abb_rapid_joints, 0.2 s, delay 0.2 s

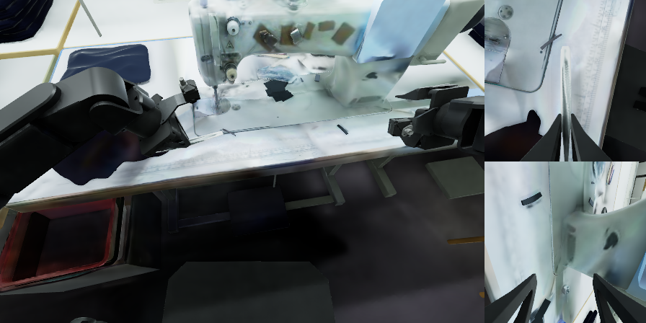R joints -14 58 16 -117 9 48 29, 535 -304 83, 76 20 -62, 61 11 79, 59. L joints 36 -47 -47 112 61 -18 -73, 480 147 51, 18 -43 -88, -92 -39 0, 10. Torso joints 120. Base. Camera 220 27 420, 50 0 -87, 0 -100 0
T_ROB_R: MoveAbsJ [-13.9,58.0,16.2,-116.6,8.6,47.8,28.7], vmax, fine, tool0;
T_ROB_R: g_MoveTo 59.3;
T_ROB_L: MoveAbsJ [35.8,-46.6,-46.7,112.0,61.2,-18.1,-73.3], vmax, fine, tool0;
T_ROB_L: g_MoveTo 9.5;
Set_torso [120.0];
Set_base [0.0,0.0,0.0];

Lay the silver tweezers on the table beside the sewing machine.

T_ROB_L: MoveAbsJ [38.5,-39.7,-52.4,114.0,56.8,-6.6,-74.5], vmax, fine, tool0;
T_ROB_L: g_MoveTo 3.0;
